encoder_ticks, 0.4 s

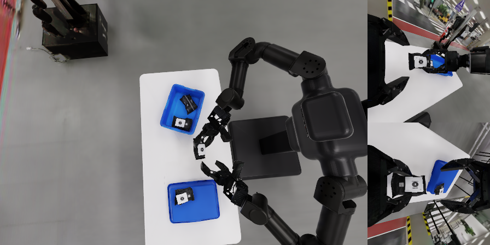R joints -56 -49 78 -123 -9 41 19, 460 1 214, 47 56 -68, 82 2 57, 65. L joints -23 62 -40 -130 1 25 -36, 431 89 255, 44 -64 -63, -82 -1 -57, 100. Camera 559 103 1282, -2 -23 -97, -100 8 0
1415,1496,2930,650,1950,2520,2265,65,1783,2759,1593,571,2059,2331,1644,100

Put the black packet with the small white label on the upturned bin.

1415,1496,2930,649,1950,2520,2265,44,1753,2685,1545,628,2005,2334,1633,100
